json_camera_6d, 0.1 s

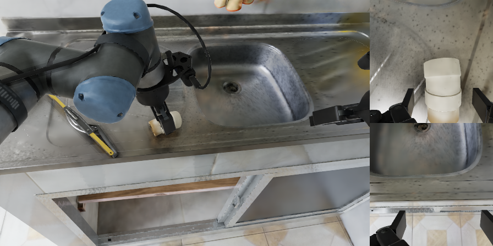R 312 -6 549, -16 15 98, 98 -6 17, 87. L -56 -6 654, 12 52 84, 44 73 -52, 71. Camera 663, 7 -60 -79
{"right": {"position": [0.312, -0.006, 0.549], "rotation": [-0.081, -0.988, 0.135, 0.984, -0.058, 0.166], "gripper": 0.087}, "left": {"position": [-0.056, -0.006, 0.654], "rotation": [0.889, -0.435, 0.144, 0.442, 0.733, -0.517], "gripper": 0.071}}

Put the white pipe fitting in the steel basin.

{"right": {"position": [0.312, -0.006, 0.549], "rotation": [-0.081, -0.988, 0.135, 0.984, -0.058, 0.166], "gripper": 0.087}, "left": {"position": [-0.055, 0.000, 0.663], "rotation": [0.888, -0.436, 0.146, 0.444, 0.731, -0.518], "gripper": 0.068}}
